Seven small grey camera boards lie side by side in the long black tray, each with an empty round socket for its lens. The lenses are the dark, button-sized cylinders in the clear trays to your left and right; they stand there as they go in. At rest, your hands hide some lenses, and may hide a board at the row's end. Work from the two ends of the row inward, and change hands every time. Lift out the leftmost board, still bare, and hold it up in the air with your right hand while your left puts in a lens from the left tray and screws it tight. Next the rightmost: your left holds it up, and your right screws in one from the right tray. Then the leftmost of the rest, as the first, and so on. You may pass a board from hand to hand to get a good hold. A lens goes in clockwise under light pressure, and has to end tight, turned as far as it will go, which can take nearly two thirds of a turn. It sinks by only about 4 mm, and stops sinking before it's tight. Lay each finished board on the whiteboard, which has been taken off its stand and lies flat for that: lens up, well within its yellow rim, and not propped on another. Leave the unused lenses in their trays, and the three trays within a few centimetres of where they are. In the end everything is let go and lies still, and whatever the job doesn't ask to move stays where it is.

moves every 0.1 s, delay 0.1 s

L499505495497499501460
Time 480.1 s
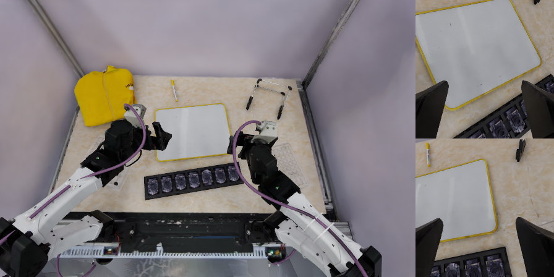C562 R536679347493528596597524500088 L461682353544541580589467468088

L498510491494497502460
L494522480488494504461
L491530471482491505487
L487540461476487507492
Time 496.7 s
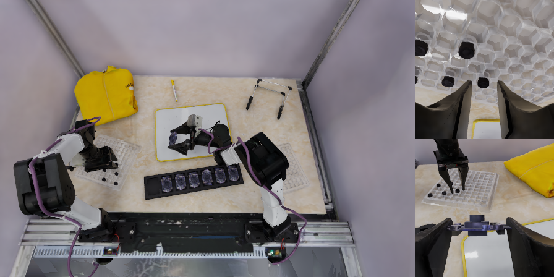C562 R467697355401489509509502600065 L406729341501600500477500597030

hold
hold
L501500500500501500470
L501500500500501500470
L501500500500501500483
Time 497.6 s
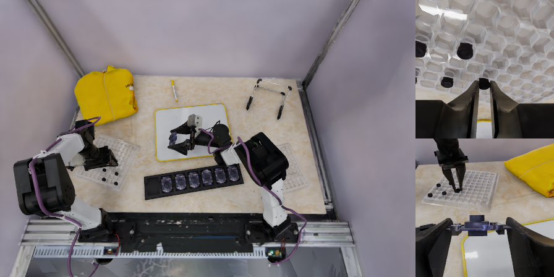C562 R467697355401489509509502600065 L406729341501600501478499597013

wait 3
L501497501
L500494501502500500490
L500487502504500501490
L499481503507500501490
L501473505509500501490
L503468505510500501490
L516464507507501494490
L528461508504501488490
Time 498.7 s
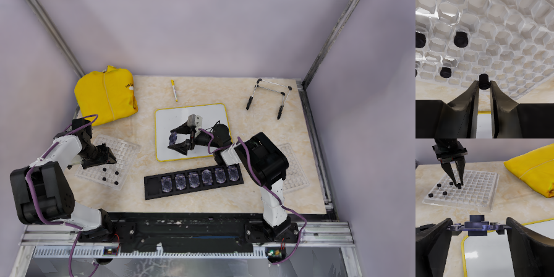C562 R467697355401489509509502600065 L406724343499600508478492597013

L546455513500503479490
L559449518499503472490
L571445519496503465490
L578446515492503461490
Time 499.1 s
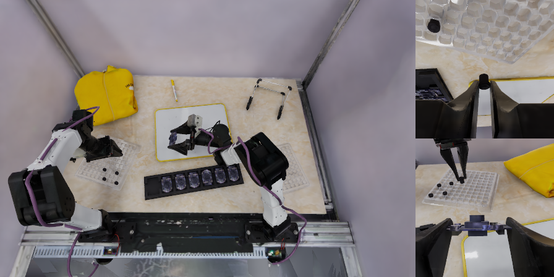C562 R467697355401489509509502600065 L417713347515598510481493598013

L582444513490503459490
L583441512490503458490
L578444511490501460490
L573448510490500462490
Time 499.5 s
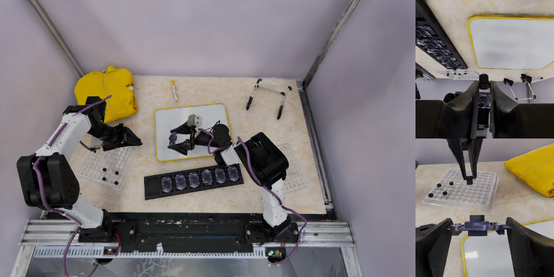C562 R467697355401489509509502600065 L439700353547588501488505599013

L561460507490497470490
L550468506490495476490
L536479505492494483490
L527487507494493488490
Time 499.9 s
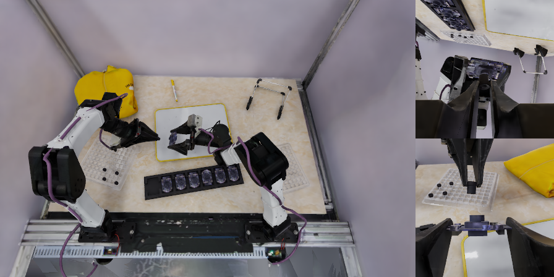C562 R467697355401489509509502600065 L456694353566574493491517598013

L520493506495493491490
L517498503494493493490
L513497502495495494490
L510493502497496494490
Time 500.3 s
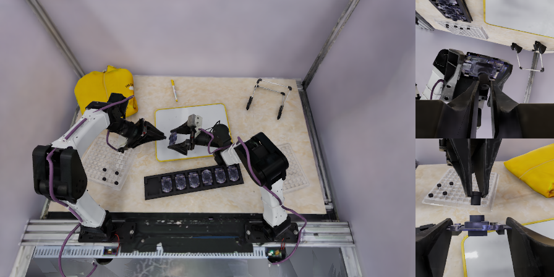C562 R467697355401489509509502600065 L461694354570572493487522597013

L507490503499497494490
L506490501499498494490
L506490500499499495490
L506490499499499495490
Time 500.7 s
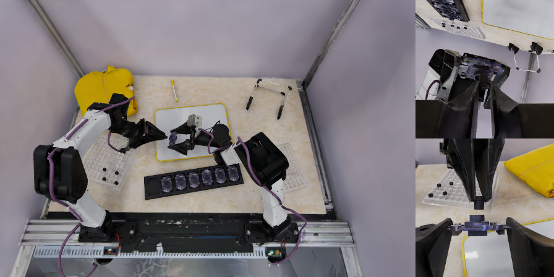C562 R467697355401489509509502600065 L461695355570571494485523596013

L505491499499500495490
L504492499500500496490
L502494499
L501496500
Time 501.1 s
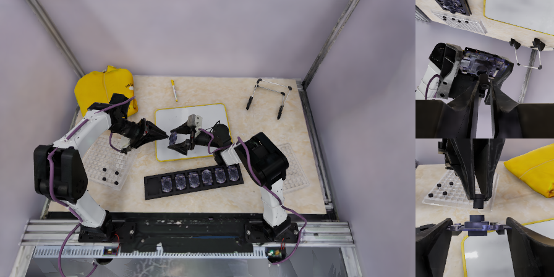C562 R467697355401489509509502600065 L463693355573568494485525596013

L500497500
L500498500
hold
hold
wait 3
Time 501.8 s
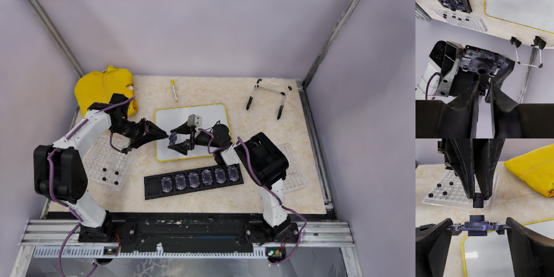C562 R467697355401489509509502600065 L463693355574567494485525596013

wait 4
L500501499
L502503499
L504504499
L505507499
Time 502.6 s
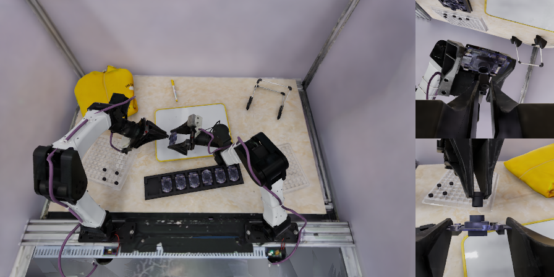C562 R467697355401489509509502600065 L463692355574567494486524596013

L506509499
L505508499
L504508499
L503506499
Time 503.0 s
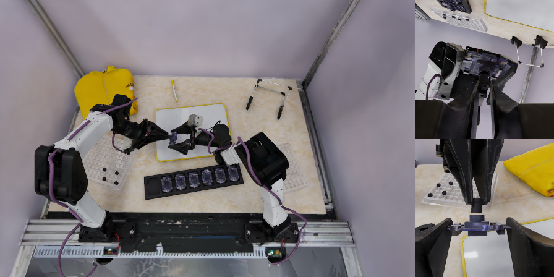C562 R467697356401489510510502600065 L465694355574567494486524596013

L503505498
L502503498
L501503498
L501503498
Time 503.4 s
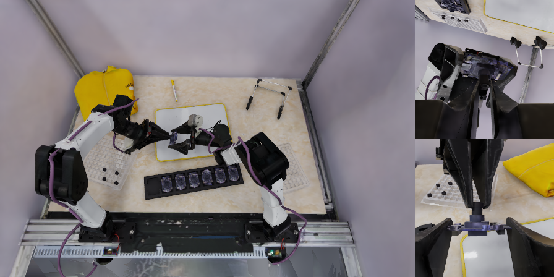C562 R468697356401489510510501600065 L465694355574568495485524596013

L500503498
L500503498
L500502498
L500502498
L500502499
